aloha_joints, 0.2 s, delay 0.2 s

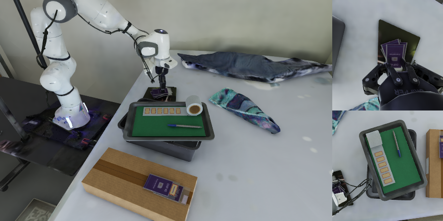R joints 19 5 10 -129 -1 135 2, 463 263 62, -1 0 -100, -46 89 0, 40. Camera 805 -671 714, -25 73 -64, 95 32 0
[0.336, 0.082, 0.183, -2.258, -0.024, 2.352, 0.039, 0.46]

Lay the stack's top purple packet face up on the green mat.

[0.334, 0.092, 0.180, -2.264, -0.023, 2.369, 0.037, 0.45]
